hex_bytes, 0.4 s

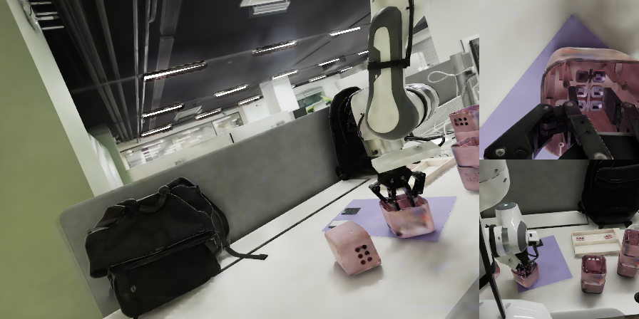R 359 335 637, 0 100 -1, -98 1 22, 28. Camera 399, -3 7 100, 93 36 0

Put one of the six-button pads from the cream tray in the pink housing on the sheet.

7FC80282B800800800FFF
